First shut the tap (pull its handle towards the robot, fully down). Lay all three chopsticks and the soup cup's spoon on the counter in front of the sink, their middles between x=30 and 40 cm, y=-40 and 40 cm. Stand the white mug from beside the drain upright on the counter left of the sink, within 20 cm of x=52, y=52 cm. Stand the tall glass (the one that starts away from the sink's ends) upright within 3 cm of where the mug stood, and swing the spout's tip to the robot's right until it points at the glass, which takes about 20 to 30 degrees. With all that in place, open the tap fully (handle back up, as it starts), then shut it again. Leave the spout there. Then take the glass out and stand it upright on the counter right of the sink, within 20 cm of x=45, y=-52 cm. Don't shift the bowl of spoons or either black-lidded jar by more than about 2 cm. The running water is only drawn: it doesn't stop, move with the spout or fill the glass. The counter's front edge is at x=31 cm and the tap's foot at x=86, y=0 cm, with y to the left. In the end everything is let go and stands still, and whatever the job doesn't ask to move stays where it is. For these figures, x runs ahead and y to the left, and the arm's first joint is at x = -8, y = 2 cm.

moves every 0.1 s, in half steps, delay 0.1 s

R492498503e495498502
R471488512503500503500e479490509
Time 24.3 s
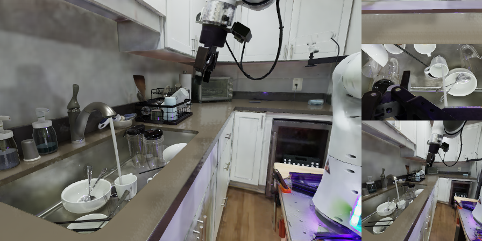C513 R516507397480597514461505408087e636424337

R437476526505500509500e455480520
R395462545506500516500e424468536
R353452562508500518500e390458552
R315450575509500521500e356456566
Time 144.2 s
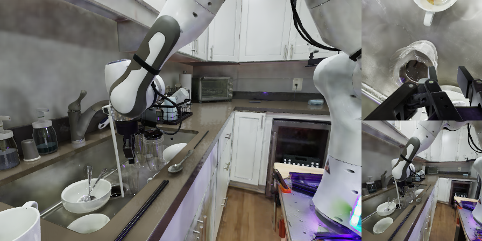C513 R455575408501598521515520403031e542445351

R458478491499496508500
R458476491499496508500
R458476491499496508500
R466480492499498508500
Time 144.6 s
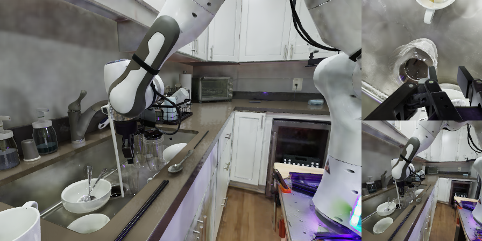C513 R453574408500598521516521403031e542445351

R478488495
R491496496
hold
hold
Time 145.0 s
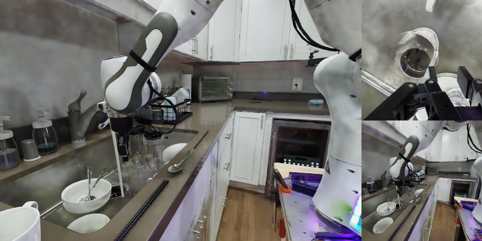C513 R450572408497598521516521403031e542445351

hold
hold
R501520503
R501538509
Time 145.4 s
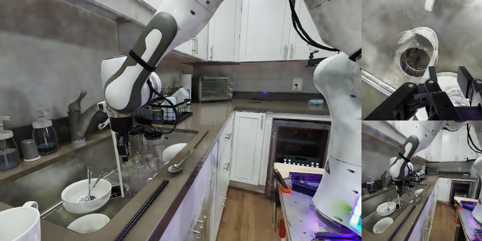C513 R449572407497598520515520403031e541446352

R500560515
R499572519
R496558516
R492552514
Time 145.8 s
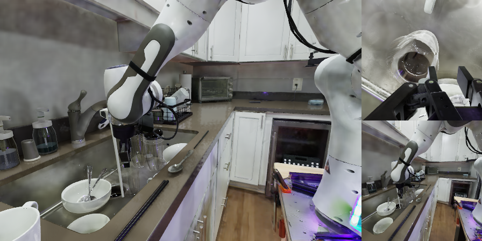C513 R450580409497598520515520403031e539449353

R489542511
R489538511
R490532509
R492528510
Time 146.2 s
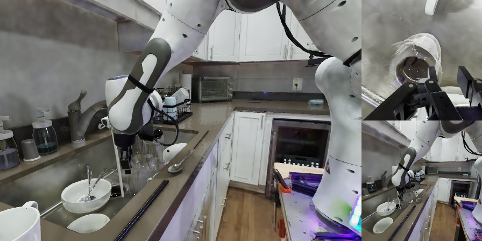C513 R450587410497598520515520403031e536453354

R491522507
R491520507
R491520505
R493520506
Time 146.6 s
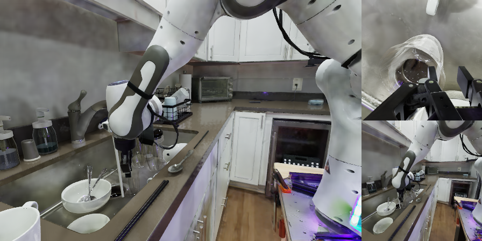C513 R450590411497598520515520403031e534456355

R493520506
R493514506
R492508503
R493504501
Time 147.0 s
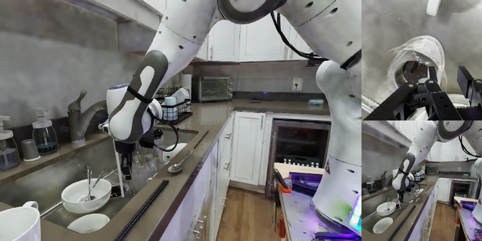C513 R450593412497598520515520403031e533458356

R493500501
R494500500
R496500500
hold
hold
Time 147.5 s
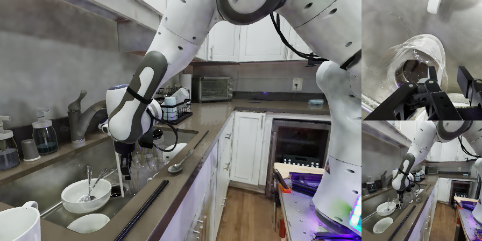C513 R449593412497598520515520403031e533458356

R499502502501500498468
R499502502501500498468
R500502500501500498471
R502502501501500498481
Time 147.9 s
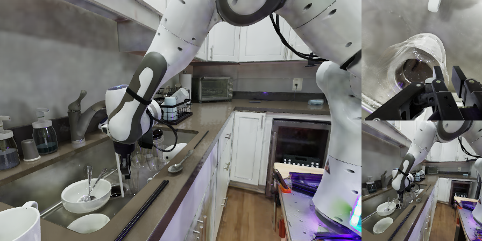C513 R449593412497598520516521403013e533459356

R504500502501500498491
R504500502501500498493
R504500502501500498493
R504500502501500498493
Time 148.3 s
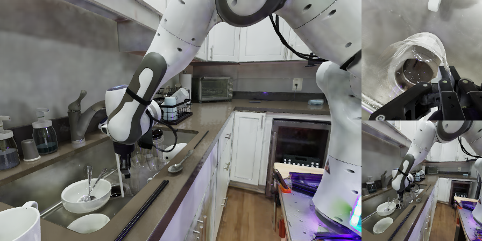C513 R449594412497598520516521403006e532459356

R504500502
hold
R504500500
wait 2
R502472501
R502446501
R509400499
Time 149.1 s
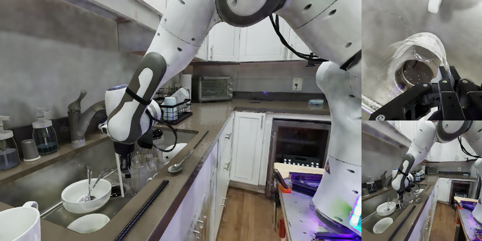C513 R449593412498598520516520403006e533458355

R515356500
R539330499
R544364494
R569370490496502505493
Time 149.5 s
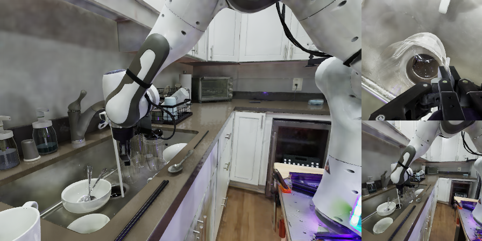C513 R449579415499598522516522404006e537451354

R585376488
R599366491
R604356489498500506493
R580388484497500507493
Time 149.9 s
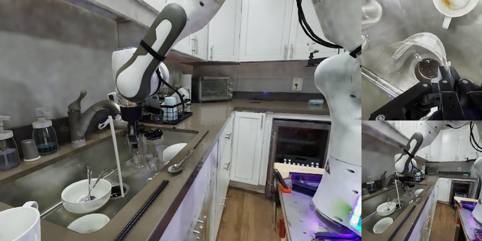C513 R458562417499598522516522404006e548439354

R582390480497500507493
R582400486497500507493
R583400498498500506493
R582406506497502507493
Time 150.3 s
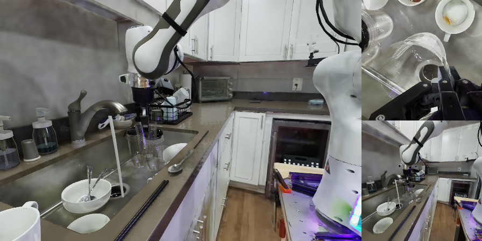C513 R468548419498597522516522404006e562428356

R579412513496502509493
R576424521496500509493
R574432526498500510493
R572442536499498508493
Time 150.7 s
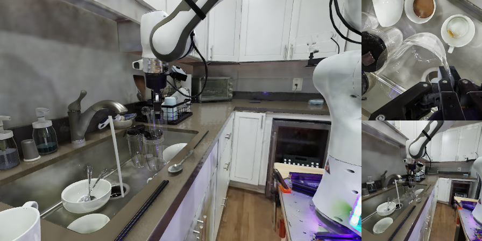C513 R479537424498598522515522404006e575422359

R571448543499498508493
R568454550499496508493
R565460553499496508493
R561464556499494508493
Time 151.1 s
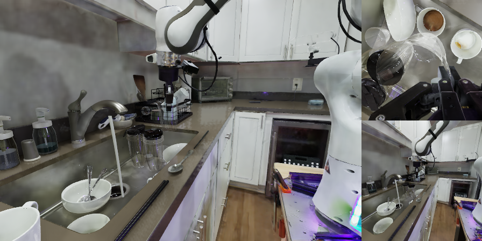C513 R489531434497597522513522403006e583420362

R559466557499494508493
R556466558499494508493
R555466560499494508493
R553466559499494508493
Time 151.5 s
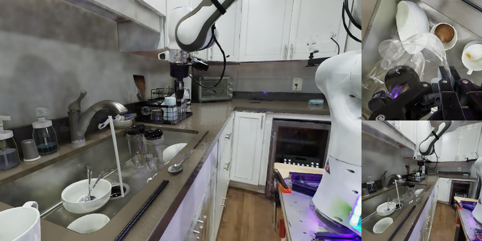C513 R499528445497598522513522403006e588419364

R552466558499494508493
R549466559501496509493
R544466562501496509493
R540468566500496511493
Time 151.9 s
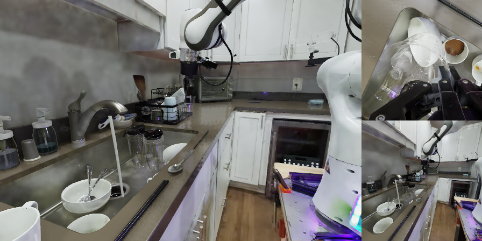C513 R509526456497597522514522403006e591419366

R535470571500496511493
R531478578500496511493
R526484584501496509493
R519496590503496508493
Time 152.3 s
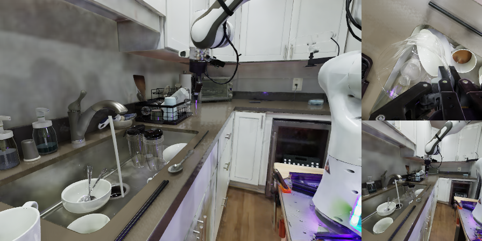C513 R518524466495598520514521403006e592419367

R514506597506498507493
R508516601507498505493
R506524604507498503493
R503528607509498504493
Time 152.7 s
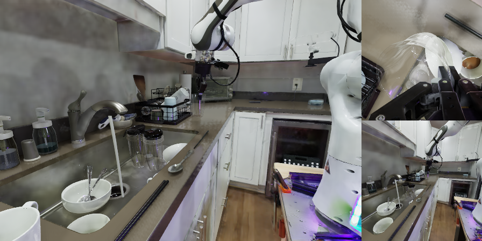C513 R523526477493598518513519403006e585421369

R501532611509498504493
R499536608509498504493
R498536599507498503493
R493526579507498503493
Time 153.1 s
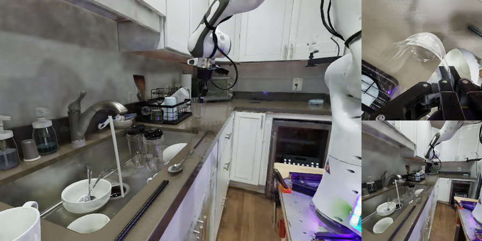C513 R526532490493598519514520403006e574426374

R488526560507498505493
R484526543508498506493
R484524534508498508493
R484514528508500508493
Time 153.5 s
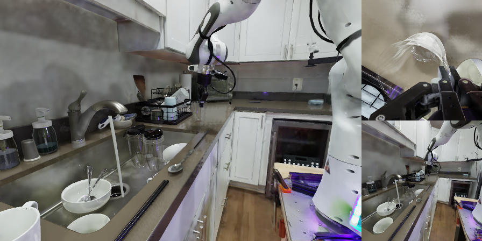C513 R527539496494598519514520403007e568431379

R486510524508500508493
R486504522508500508493
R485504520508500508493
R486504518506500507493
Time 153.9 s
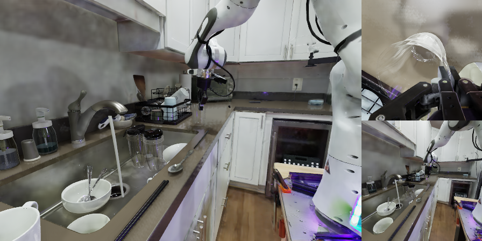C513 R527543497494598519514520403007e566433381

R486506518506500507493
R488506519508498508493
R487502521508498508493
R489498517508500508493
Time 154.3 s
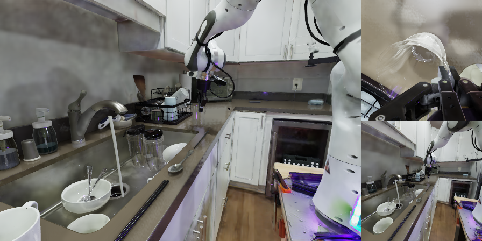C513 R527545497494598519515520403007e565433381

R489498515506500507493
R489498515506500507493
R489498515506500507493
R490498513506500507493
R493498512504500506493
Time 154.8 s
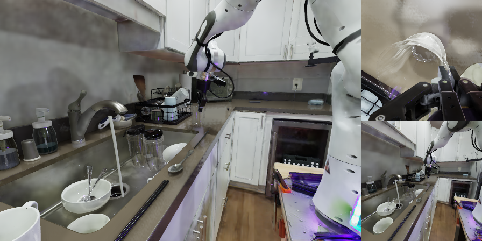C513 R526545498493598520515521403006e565434382

R494498508504500506493
R495498507
R498498504
hold
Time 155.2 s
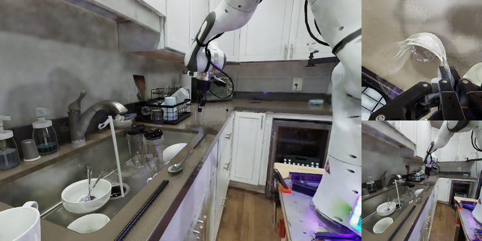C513 R525545499491597522514523404006e565434382

hold
hold
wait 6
R499498497500500500525
R499500497500500500525
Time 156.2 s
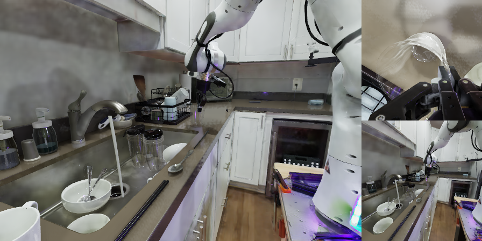C513 R525545500490597522514524404007e565434382

R500496496500500500525
R501496492498500499515
R504476486498500499506
R508456482
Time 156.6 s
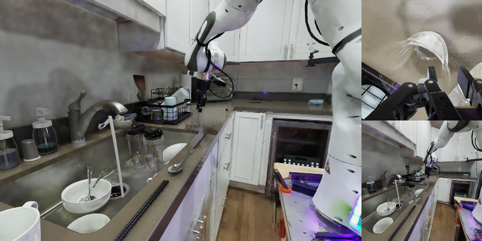C513 R525544500490597523514525404032e566433382

R515422474497500497512
R525396465495500496512
R537380459493502497538
R544376458493504497528
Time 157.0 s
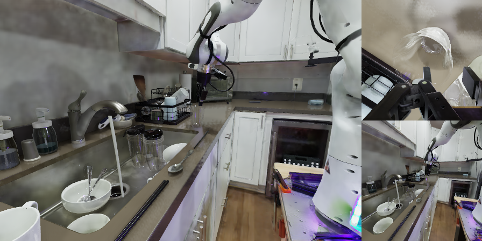C513 R526533500489596525515526405044e570430379

R546394458493504497540
R542414461493504497534
R529454467493504495524
R520484474494506493515
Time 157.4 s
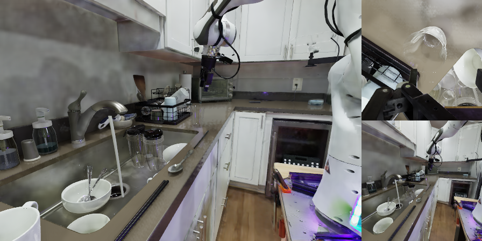C513 R530515497487596524516526405077e581423374

R513504479495506491505
R511512483495506491500
R512512488497506492500
R513508490497506492500
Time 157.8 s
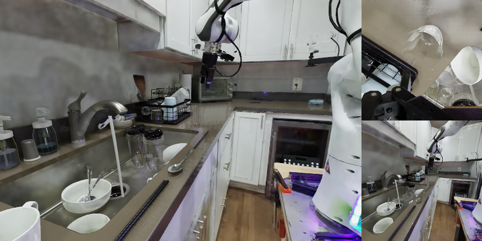C513 R531513496487596523515525404087e584422373

R512506492497504492500
R509502495
R505500498
hold
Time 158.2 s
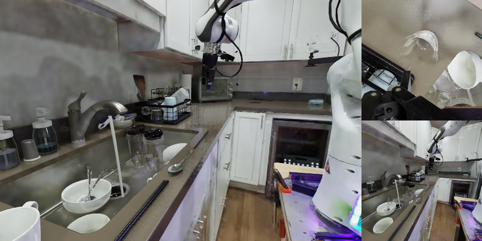C513 R532515494491597522514523404087e584422373

hold
R499496502
R497496501
R497496501
R497496501
R499496502
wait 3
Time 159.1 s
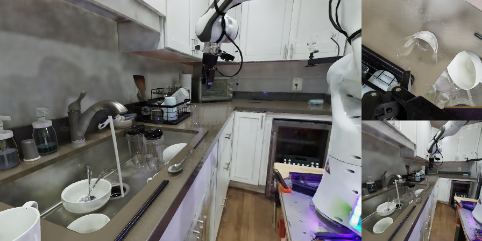C513 R532514494491597522514523404087e584422373

hold
hold
hold
hold
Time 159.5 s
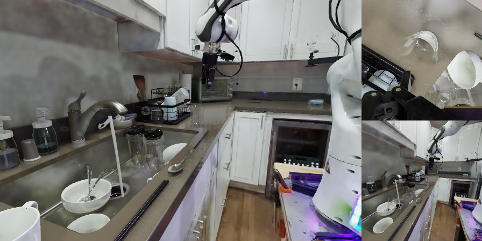C513 R532514494491597522514523404087e584422373

hold
hold
hold
hold
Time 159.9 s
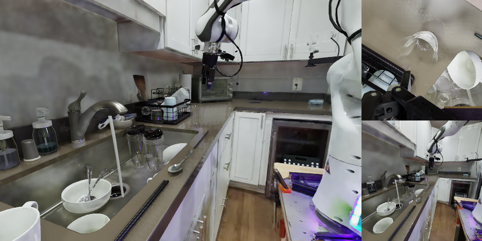C513 R532514494491597522514523404087e584422373

hold
hold
hold
hold
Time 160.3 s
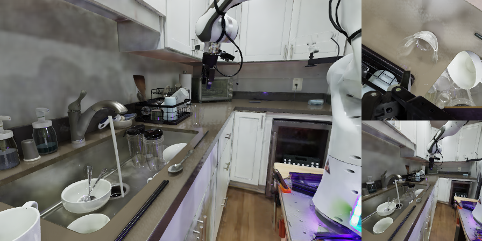C513 R532514494491597522514523404087e584422373

done
